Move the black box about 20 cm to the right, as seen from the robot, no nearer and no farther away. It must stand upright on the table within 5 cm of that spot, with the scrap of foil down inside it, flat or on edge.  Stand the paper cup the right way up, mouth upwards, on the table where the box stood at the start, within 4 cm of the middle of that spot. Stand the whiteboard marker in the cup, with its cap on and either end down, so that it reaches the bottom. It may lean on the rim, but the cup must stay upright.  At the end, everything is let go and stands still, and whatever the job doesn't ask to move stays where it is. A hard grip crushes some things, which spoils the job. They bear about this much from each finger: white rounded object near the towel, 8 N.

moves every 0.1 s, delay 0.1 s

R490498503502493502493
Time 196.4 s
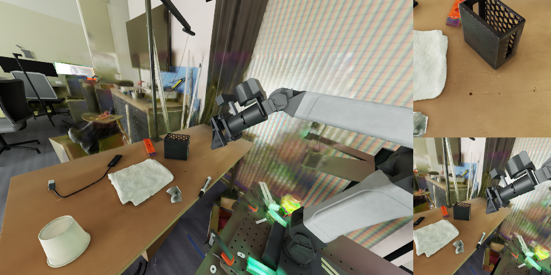C526 R522555349443567548566501575073

R481495507503486504493
R472499518503481505500
R467504528503479504505
R470508525502482502500
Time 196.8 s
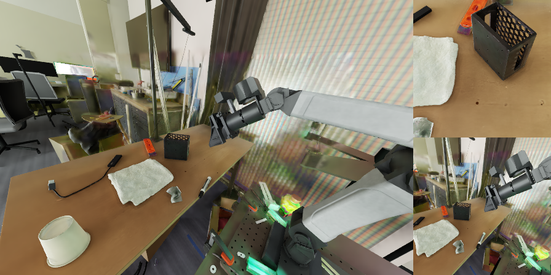C526 R517554352436564544558502581067

R470511524502481502494
R469509524502480502494
R471507526502481503500
R470510529501480502496
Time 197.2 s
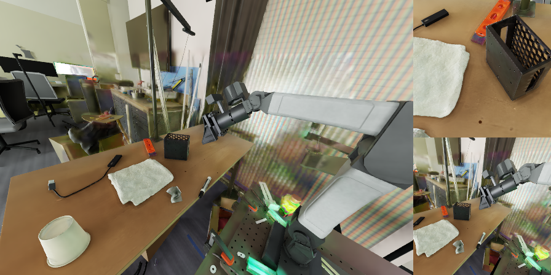C526 R509557361429562533544502590059

R471513528500479502494
R474513524500481501500
R475516523499481501496
R476518522497481500493
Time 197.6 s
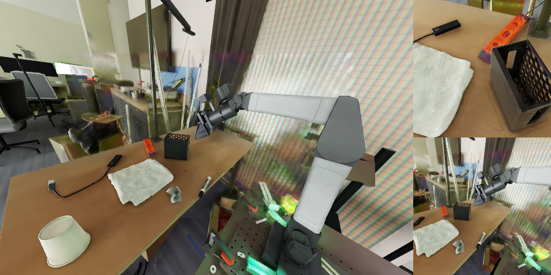C526 R499559373422559521527502596049

R477518521497483500500
R480520521496484499496
R483522517495485498491
R485520514495487499500
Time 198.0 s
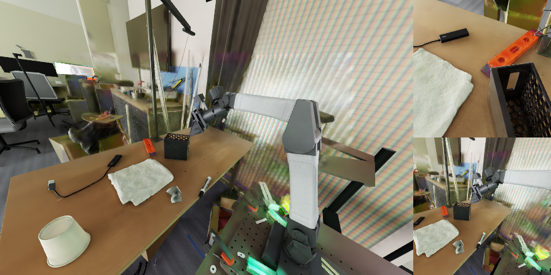C526 R491560381419557512515501599040

R489519511496490499500
R494518507496492498500
R494516507496493498500
R496515507496495498500
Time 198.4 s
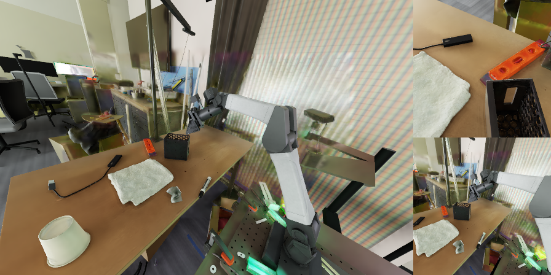C526 R485561387417555505506500600041

R498517505496496498500
R501520501495497497500
R501519501495497497500
R500518503496497498500
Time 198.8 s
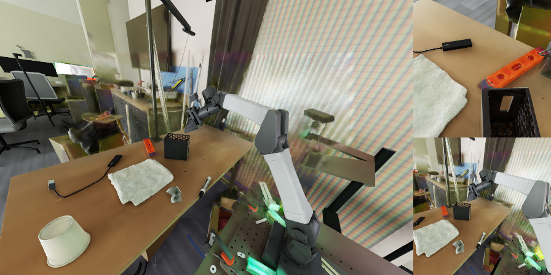C526 R483561389416554503503499600041

R499516506497498498500
R499516506497498498500
R500517504496498498500
R502518501495498497500
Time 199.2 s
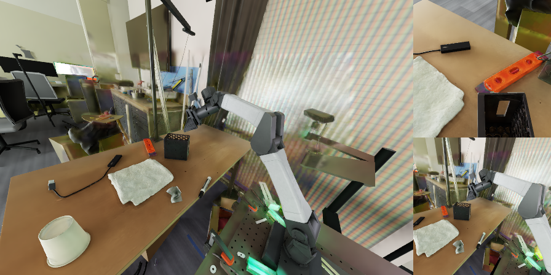C526 R482560391415553503502497600041

R504520499495499497500
R504519499495499497500
R503519499495499497500
R503516499496499497500
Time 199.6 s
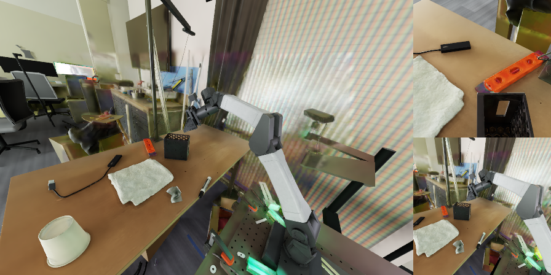C526 R482561392415553502501498600041

R503516499496499497500
R502514499496499498500
R501509499
R500503499
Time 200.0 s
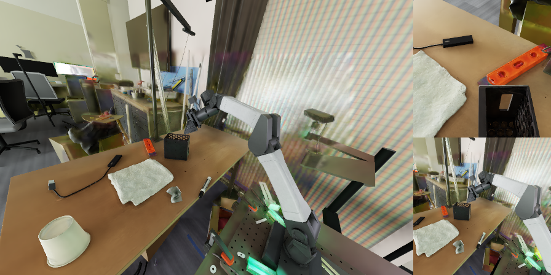C526 R483565391417555499500502600041

hold
hold
hold
R493499503501502501494
R486500506502504501494
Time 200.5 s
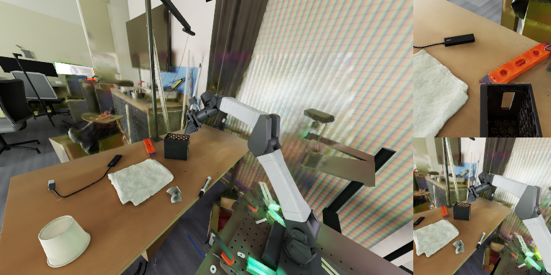C526 R483565391417555499500502600035

R472505504503503502500
R462510504504502503500
R463509500504501503500
R466511499503500502500
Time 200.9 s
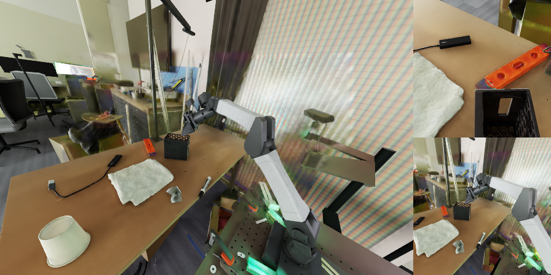C526 R477568392416555500501502600034

R474510502504501502500
R479508507504502502500
R487510506503502501500
R490512505
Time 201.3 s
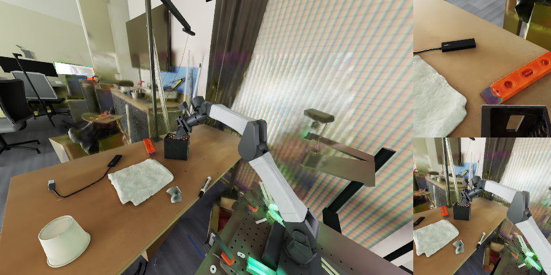C526 R470573391416554498499501600034

R492512503
R493508501
R494501500502502500500
R493492501504502502500
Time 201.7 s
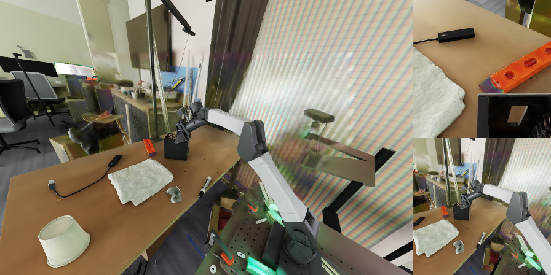C526 R470580392417556497499503600034

R493493500503501502500
R494495499503501501500
R495494498
R496496498
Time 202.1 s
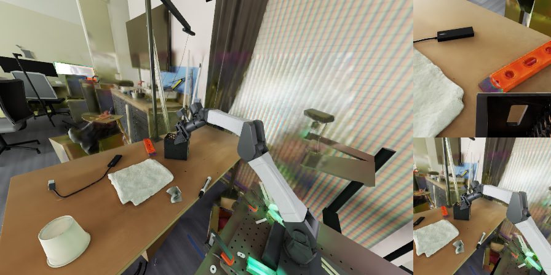C526 R470581392417556497499503600034

R496495498
R495490498503502501500
R495484499503502502500
R495483499503502502500
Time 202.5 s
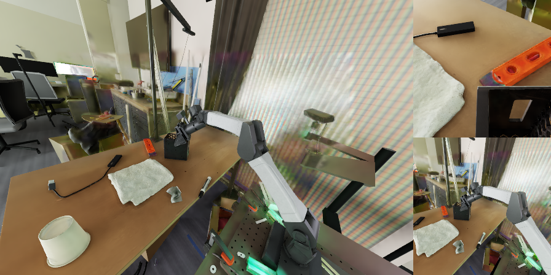C526 R470584391418557497499504600034

R496483499503502502500
R496483499503502502500
R496484499503501502466
R497485500503501502466
R499486501503501502480
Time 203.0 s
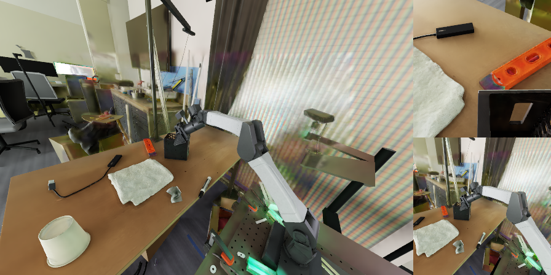C526 R469583391417556498500503600015

R500490500502500501492
R499492500502500502492
R498490501502499502492
R498490501502499502492
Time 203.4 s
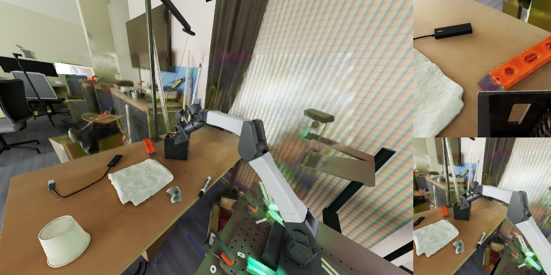C526 R469583391418557499501503600009

R497491502502499502492
R498492501
R499496500
hold
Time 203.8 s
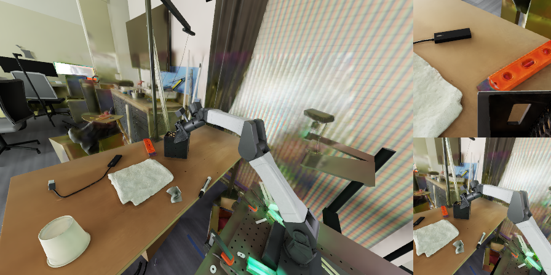C526 R469581392417556500501501600009

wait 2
R499491502501501502492
R499483505502504503492
R510469503503508504492
R522455501504512504492
R533457495504515504492
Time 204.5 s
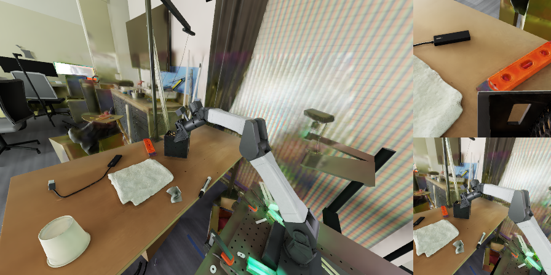C526 R471577390417556503504502600009

R537465495504515503492
R539480495502516502492
R528497504501513501492
R530508505500513500492
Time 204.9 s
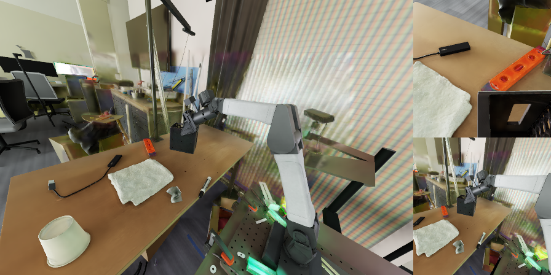C526 R481563383416552512513499599009

R533512503500513500492
R540511497499514499492
R543507494500513500492
R541503496503513502492
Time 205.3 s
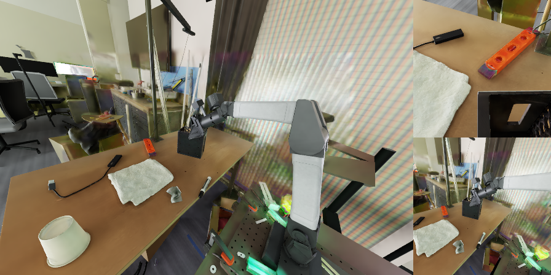C526 R492566379418555518522501597009

R538506496504511502492
R530519499502510501492
R521527503500508500492
R514532506499507499492
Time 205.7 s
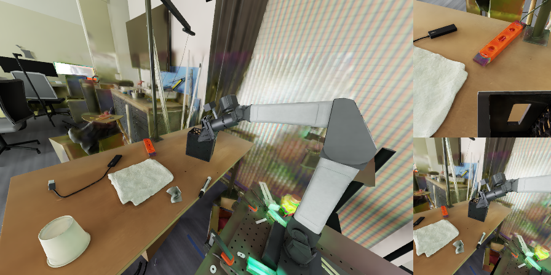C526 R503566374419552526530499596009

R510532507499505499492
R507527508500505499492
R506521509500504500492
R504516510501504500492
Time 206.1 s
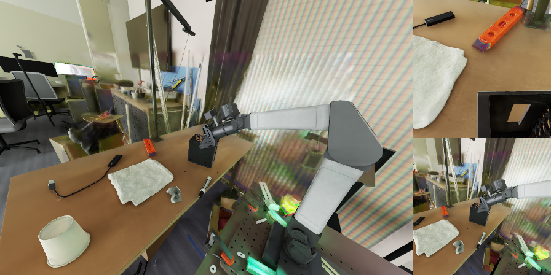C526 R505573372420554526531501595009

R504515509500504500492
R505518508499504499492
R506521507498504498492
R507522506498504498492
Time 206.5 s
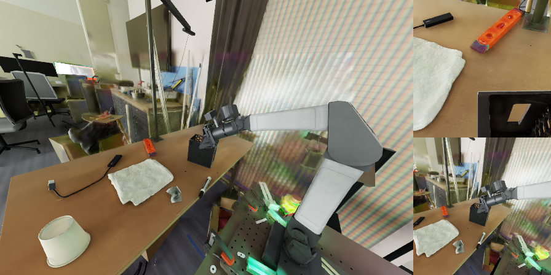C526 R505574373420553527531500595009

R507522506498504498492
R507523506498504498492
R506520506498504498492
R506518507498504498492
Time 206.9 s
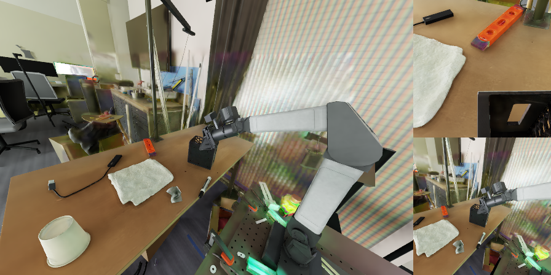C526 R505576372420554527531500595009

R506517507498504498492
R506517507498504498492
R506517507498504498492
R506516507498504498492
R505516506498503498523
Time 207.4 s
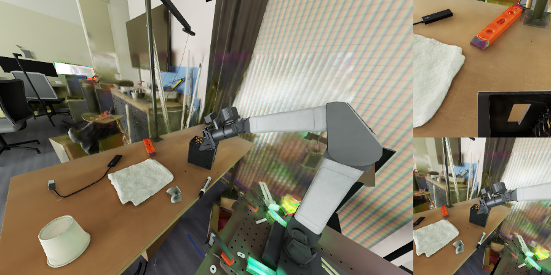C526 R506577373420554528533500595009

R503514504498502498523
R501511502499501499522
R501513499497501498500
R503515496496500497500
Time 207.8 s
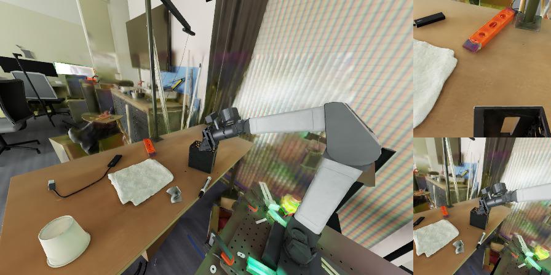C526 R506577375420552530534498594033

R503512496496500497500
R503508496497500497500
R503504496498500498500
R502503496
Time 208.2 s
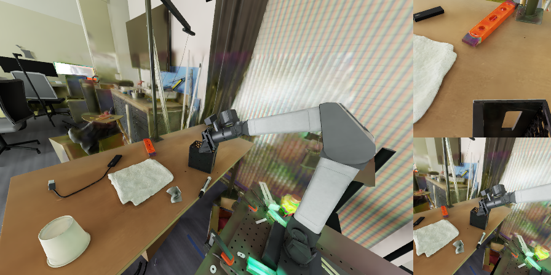C526 R506579375421554530535500594032

R501502497
R501501498
hold
hold
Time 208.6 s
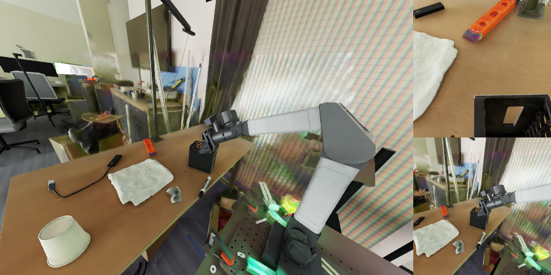C526 R507580374422555529535500594032

hold
hold
R499498500
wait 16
R506498495496502498500
R513497489493503495500
R513472498497509498500
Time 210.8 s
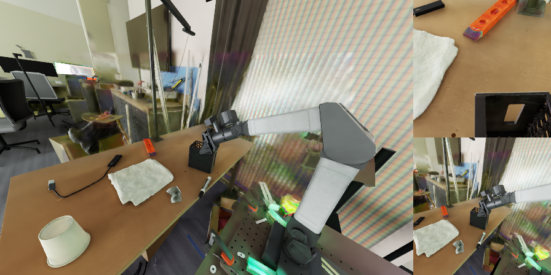C526 R508582373423558528535502594032

R511444510503515502500
R503443499507519506509
R497456482507520506509
R496481469503518504506
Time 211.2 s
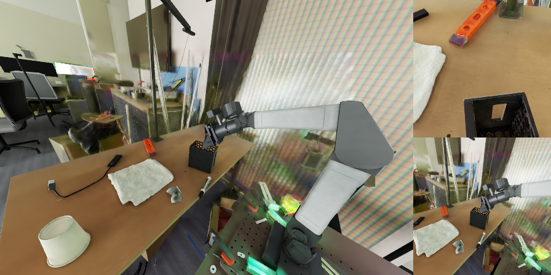C526 R510567373427554542549499587042

R493507464498516502500
R496521469497517501500
R498525470497517501500
R498515478499514502500
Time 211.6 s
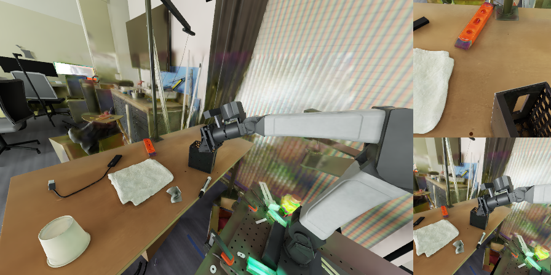C526 R507571360432556547557500582042

R496507478501514504509
R494505478501514505509
R493510470501515505506
R494510475500512504500
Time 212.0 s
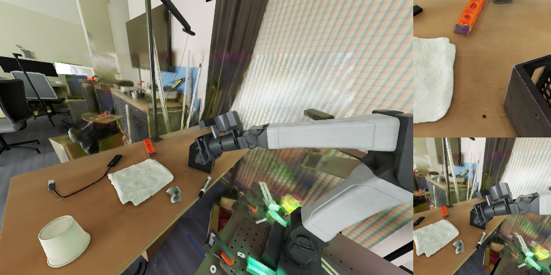C526 R506576350437557553565500576052

R496512476500512504500
R496511476500512504500
R494513471500512504500
R494511473499510504500
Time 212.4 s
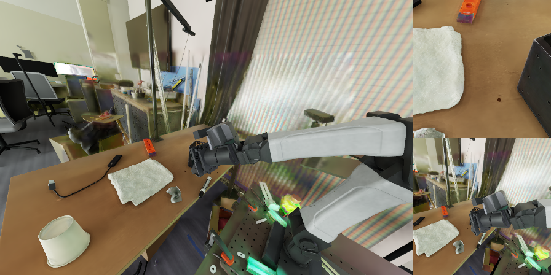C526 R504582340442557558570500571052

R494512474499510503506
R494515476499510502506
R495519474499509500505
R496522475499506499500
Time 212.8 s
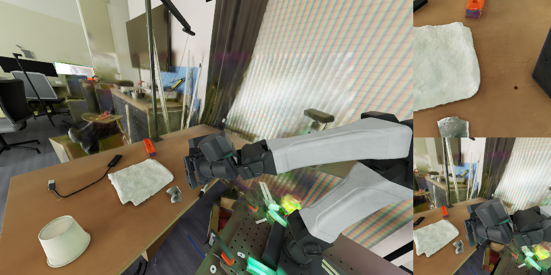C526 R501584330443556561574502567057

R499520481499506498500
R501518486499505498500
R500516488499504497500
R500514488500503497500
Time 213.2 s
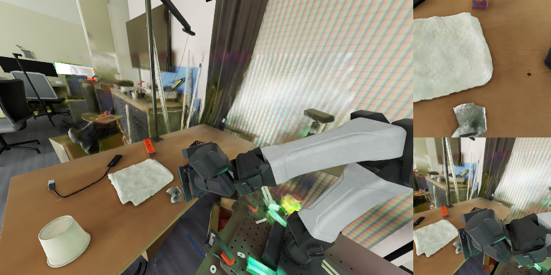C526 R499587323445556562576503565057

R501513490500503497500
R500510492500502498500
R499509493
R499508493
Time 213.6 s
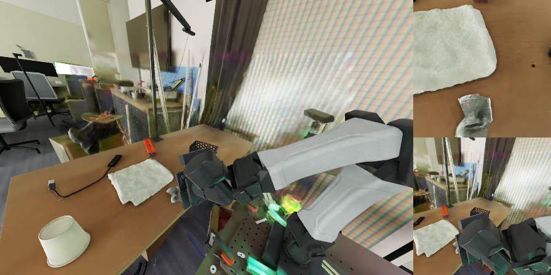C526 R498590320447557563577502564057

R498509491
R498507493
R499506496
R500505499
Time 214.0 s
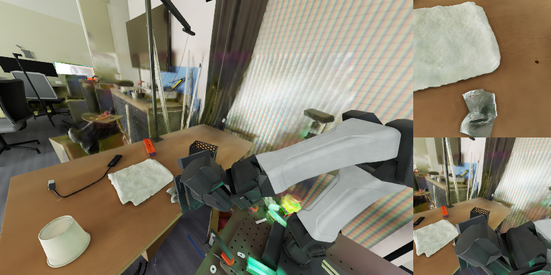C526 R498591318447557563577501564057

R500504499
R500504499
R499504499
R499503498
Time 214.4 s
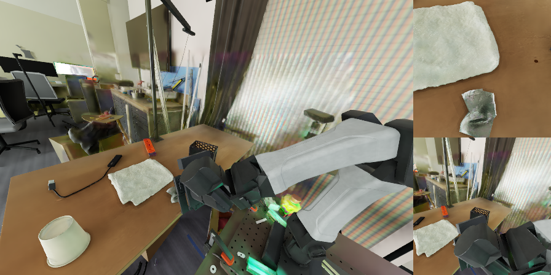C526 R498591318447557563577501563057

R499502499
R499499499
R498497500
R498497500
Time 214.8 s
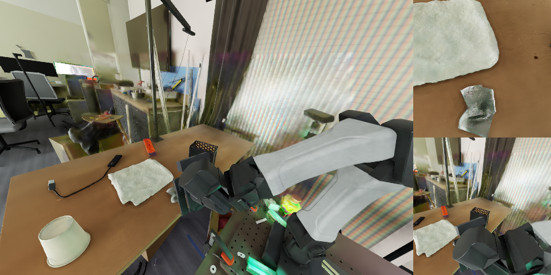C526 R498593317448558563577500563057

R498498500
hold
hold
hold
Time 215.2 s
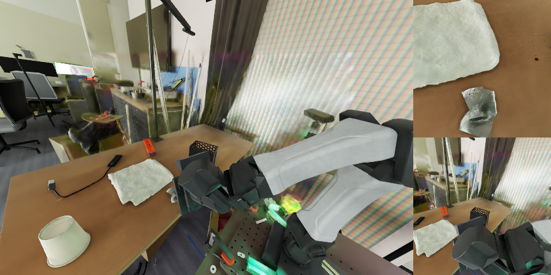C526 R498592317448557563577501563057

R487491505504499507500
R475481510507499514500
R467482518512499521510
R466487525516500523510
R477508527517501518505
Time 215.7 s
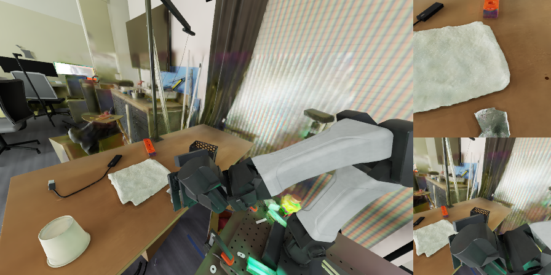C526 R491588319440546566576507564065

R485522529516502513500
R490523527514502510500
R493517521511502508500
R495509516508501507500
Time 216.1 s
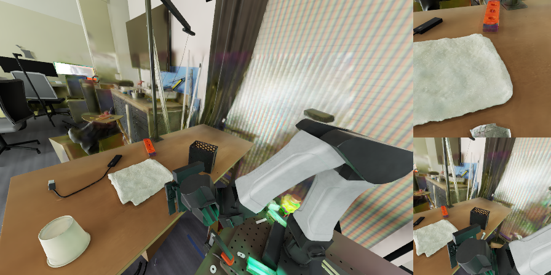C526 R487600326438534571576503565067

R498505512505501506500
R501506510504501504500
R504510509503501501500
R505508507
